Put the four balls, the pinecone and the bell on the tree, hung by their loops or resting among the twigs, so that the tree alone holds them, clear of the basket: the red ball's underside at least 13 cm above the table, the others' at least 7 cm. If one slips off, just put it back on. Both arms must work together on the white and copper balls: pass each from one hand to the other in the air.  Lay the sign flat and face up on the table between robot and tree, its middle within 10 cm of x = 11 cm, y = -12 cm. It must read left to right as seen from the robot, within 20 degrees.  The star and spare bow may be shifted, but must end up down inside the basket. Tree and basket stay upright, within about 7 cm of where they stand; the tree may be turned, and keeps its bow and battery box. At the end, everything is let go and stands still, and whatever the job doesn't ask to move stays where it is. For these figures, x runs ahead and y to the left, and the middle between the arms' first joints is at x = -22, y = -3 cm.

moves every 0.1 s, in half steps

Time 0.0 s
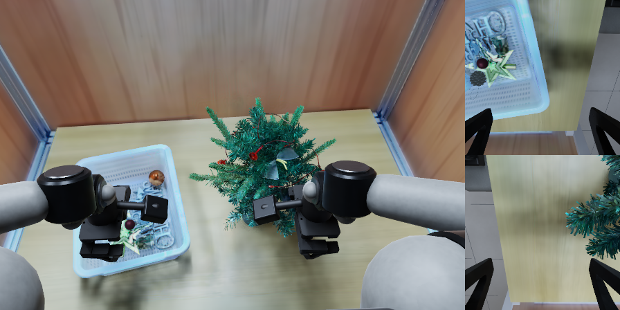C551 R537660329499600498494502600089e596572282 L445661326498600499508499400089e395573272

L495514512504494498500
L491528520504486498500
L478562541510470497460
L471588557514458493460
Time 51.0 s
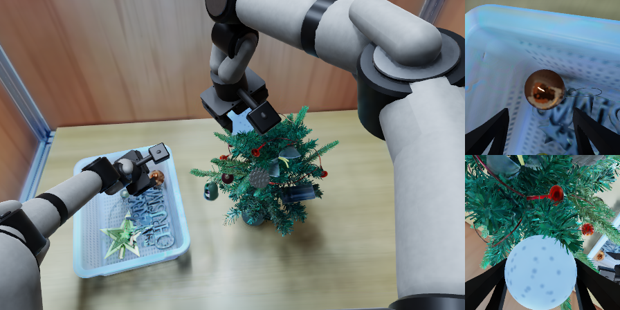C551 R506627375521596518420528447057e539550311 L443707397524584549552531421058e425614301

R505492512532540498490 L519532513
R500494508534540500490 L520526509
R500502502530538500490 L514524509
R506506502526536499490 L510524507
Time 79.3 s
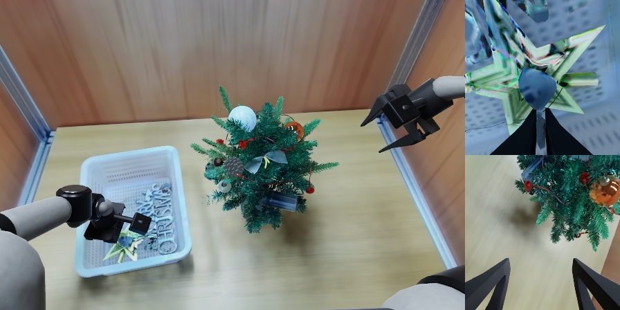C551 R568628366446584501451467581057e589560287 L426716351500600494487494401008e408605289

L503502510504500500519
L502500506504500500516
L497496510
L497494512
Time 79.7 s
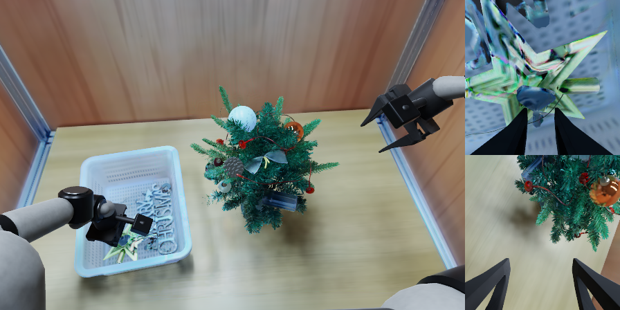C551 R568628366446584501451467581057e589560287 L426717351501600494487494401024e408606289

L499494512
L498494508
L498496504
L500498504
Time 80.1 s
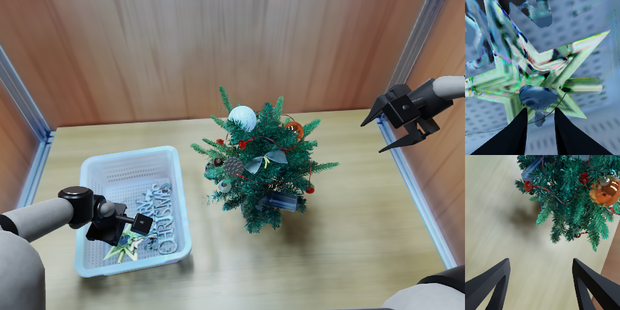C551 R568628366446584501451467581057e589560287 L426717352501600495487495401024e408606289

L500498504
hold
L500486502
L500476504
L502458506500506502521
L504448506500512504521
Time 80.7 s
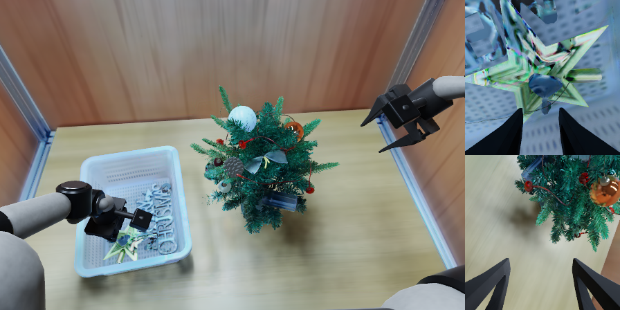C551 R568628366446584501451467581057e589560287 L427711353500600497484497401038e407603289

L513460515505538510513
L517478525511558517500
L525494523511566517500
L533496526513568515500
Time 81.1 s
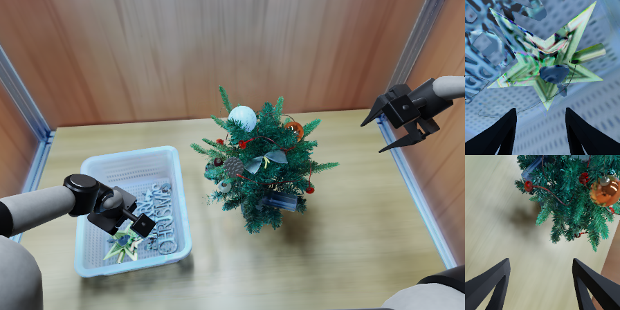C551 R568628366446584501451467581057e589560287 L429707357490599505453500412044e407599291

L528494532513568517500
L522494533513566519500
L526494533515564519500
L531496530513566517500
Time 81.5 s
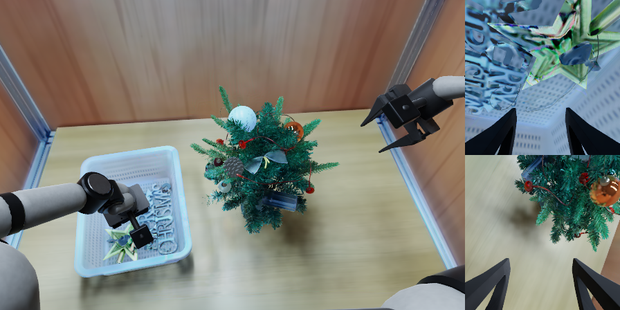C551 R568628366446584501451467581057e589560287 L435705364483595525414498448044e411597294

L527496527511564517500
L523494529511560517500
L517496521509542513500
L513498513506526508500
